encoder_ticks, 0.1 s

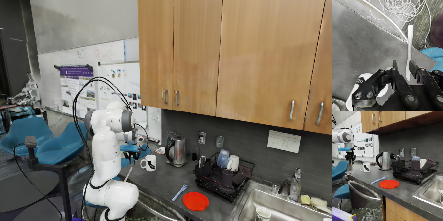R joints 5 -3 12 -133 1 133 7, 487 151 128, 3 2 -100, -15 99 1, 33. Camera -590 -442 794, 93 29 -22, 29 -96 0
2103,2009,2184,529,2062,3559,2133,33

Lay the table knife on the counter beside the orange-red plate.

2127,2055,2212,611,2040,3503,2170,32
